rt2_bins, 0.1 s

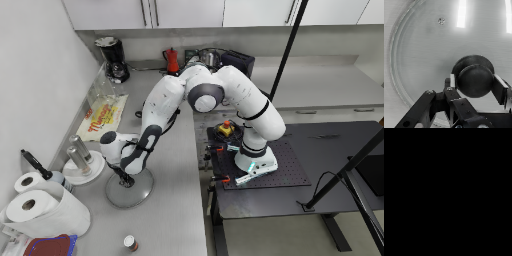R 647 61 51, 0 0 -100, -8 100 0, 46. Camera 347 608 983, -5 -70 -72, -100 7 0

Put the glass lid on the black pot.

0 128 128 143 128 128 128 236
